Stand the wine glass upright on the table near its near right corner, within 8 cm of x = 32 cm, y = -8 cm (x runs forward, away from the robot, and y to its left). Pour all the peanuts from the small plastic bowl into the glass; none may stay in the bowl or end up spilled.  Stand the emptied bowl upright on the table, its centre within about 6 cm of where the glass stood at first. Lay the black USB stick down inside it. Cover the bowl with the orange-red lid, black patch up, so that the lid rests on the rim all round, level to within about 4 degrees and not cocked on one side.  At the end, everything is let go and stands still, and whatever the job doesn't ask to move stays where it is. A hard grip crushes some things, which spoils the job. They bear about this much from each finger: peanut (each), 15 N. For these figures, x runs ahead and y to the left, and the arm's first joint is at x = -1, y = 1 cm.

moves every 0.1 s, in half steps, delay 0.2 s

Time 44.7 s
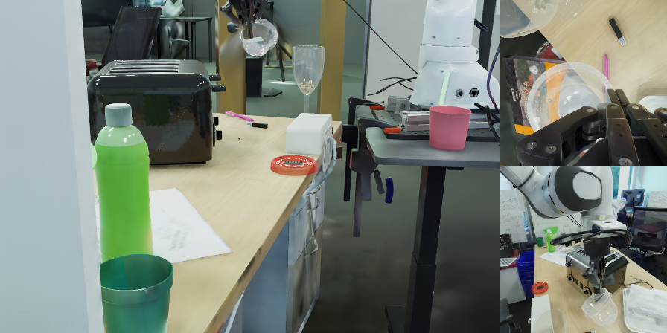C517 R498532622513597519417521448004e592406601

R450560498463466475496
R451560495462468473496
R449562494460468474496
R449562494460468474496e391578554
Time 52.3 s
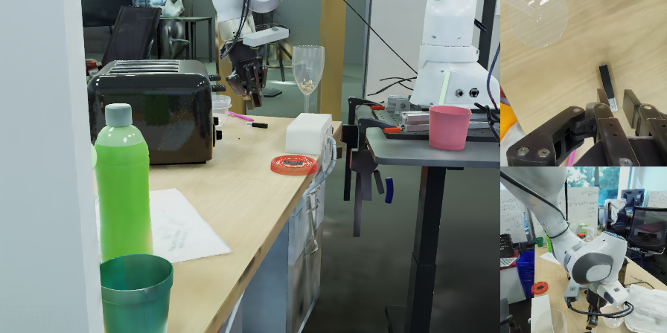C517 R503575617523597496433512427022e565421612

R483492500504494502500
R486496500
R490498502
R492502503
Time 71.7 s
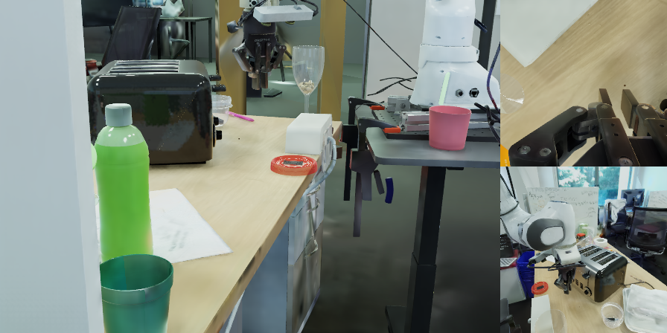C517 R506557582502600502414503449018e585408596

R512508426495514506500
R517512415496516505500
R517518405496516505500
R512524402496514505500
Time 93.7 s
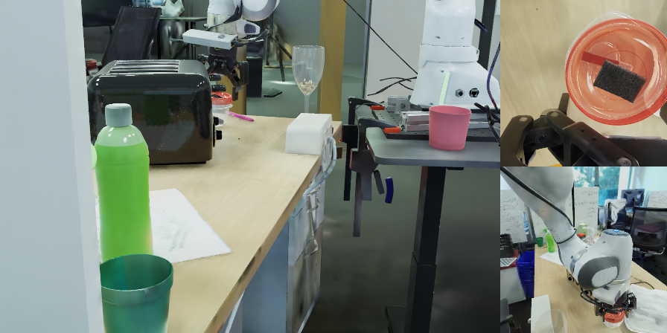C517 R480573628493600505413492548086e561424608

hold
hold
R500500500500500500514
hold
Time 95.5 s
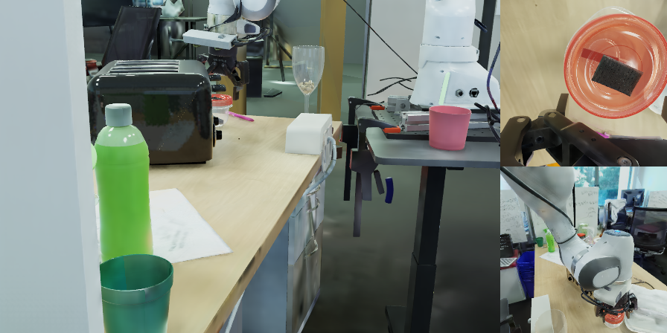C517 R480573629493600505413492548089e561424609

R510380500
R511368495
R513368494
R517408493
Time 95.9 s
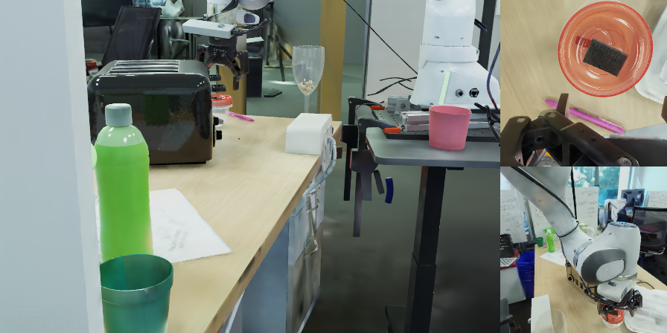C517 R480565632494600505413492548089e566421609

R523446494
R523478494
R523494494
R521496495
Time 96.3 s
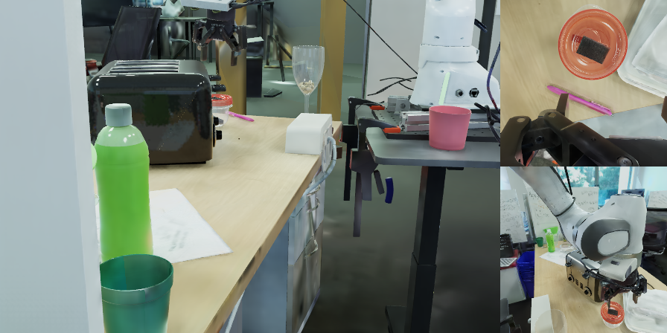C517 R479551632493600505413492548089e573415607

R517494496
R515492497
R509488499
R504488499
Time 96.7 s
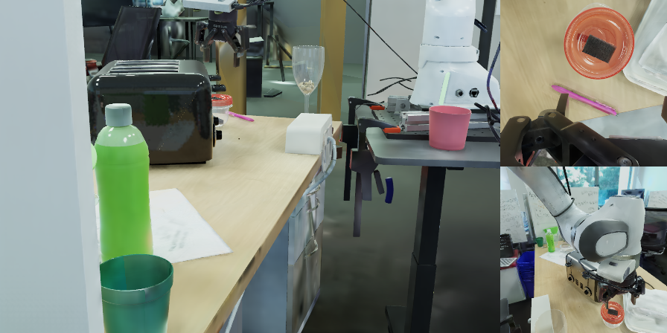C517 R481552631494600504413493548089e574414607

R502492499
hold
hold
R497504502
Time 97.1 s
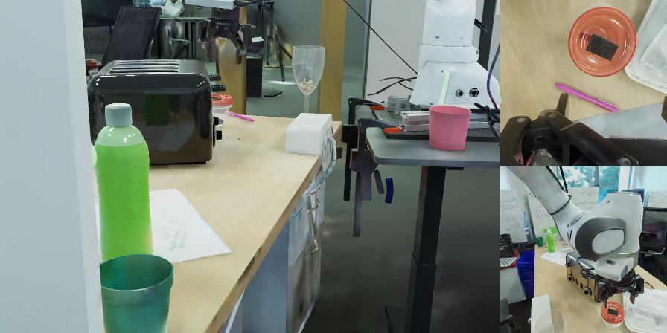C517 R482550631494600504413492548089e576413606

R497504502
R497504502
R497504502
R497504502
R497504502
R497504502
R497504502
R497504502
R496504501
R496504501
R496504501
R496504501
R496502501
R496502501
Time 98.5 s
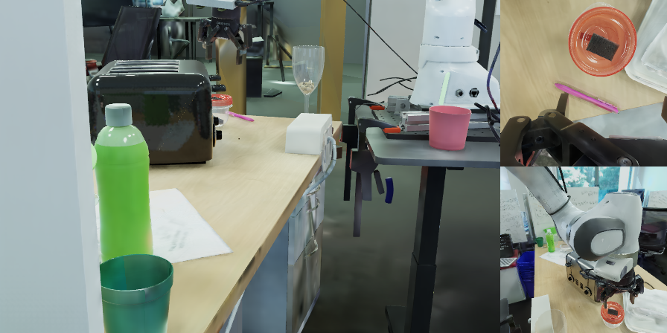C517 R482550631493600505413492548089e576413606

R496500501
hold
hold
hold
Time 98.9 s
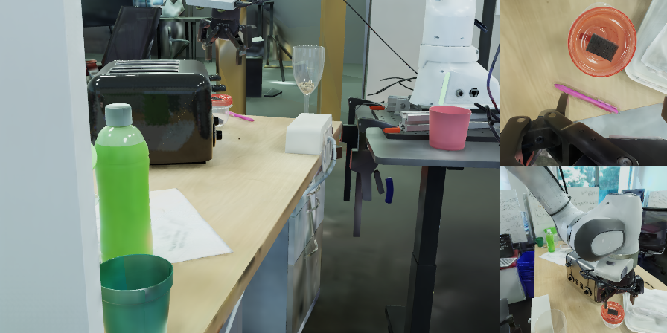C517 R482551631493600505413492548089e576413606

hold
hold
hold
hold
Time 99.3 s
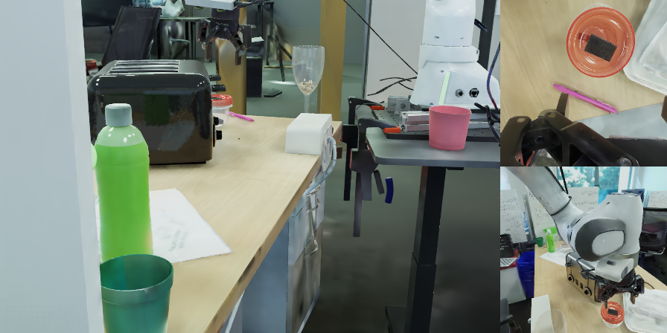C517 R482551631493600505413492548089e575413606

hold
hold
hold
hold
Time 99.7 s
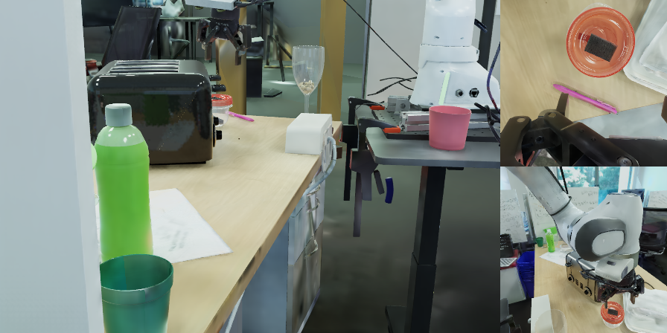C517 R482551631493600505413492548089e575413606

hold
hold
hold
hold
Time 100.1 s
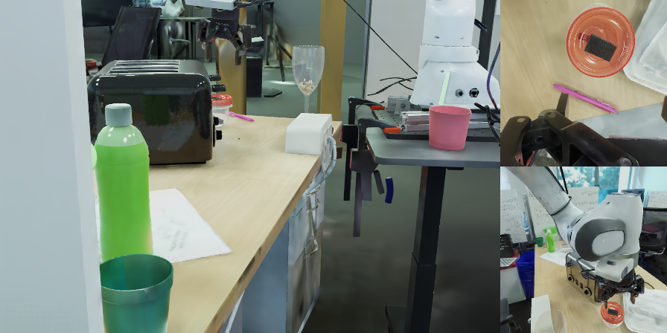C517 R482551631493600505413492548089e575413606

hold
hold
hold
hold
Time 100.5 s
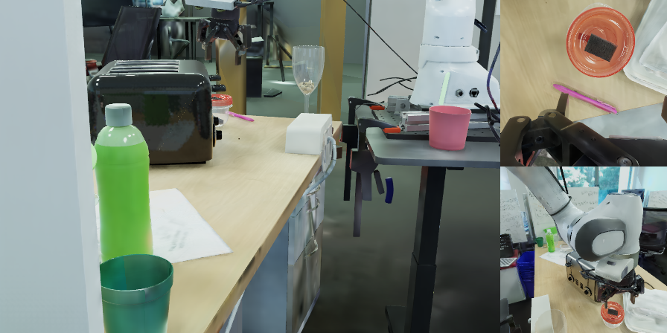C517 R482551631493600505413492548089e575413606

done
